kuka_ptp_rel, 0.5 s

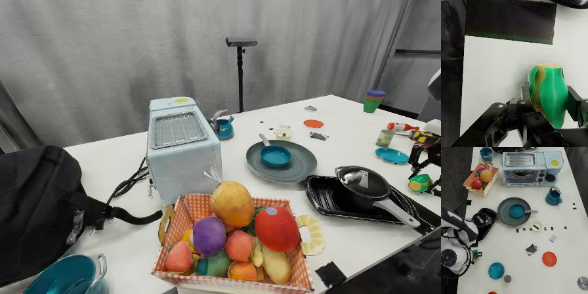R joints -31 31 4 -141 62 165 16, 367 -187 27, 13 24 -96, 97 -24 7, 42. Camera 413 511 434, 68 -50 -53, -62 -79 -6

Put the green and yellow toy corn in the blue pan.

PTP_REL {A1 4.33, A2 -7.19, A3 -3.74, A4 -2.82, A5 -7.57, A6 -3.70, A7 9.44}
GRIP(2.1)
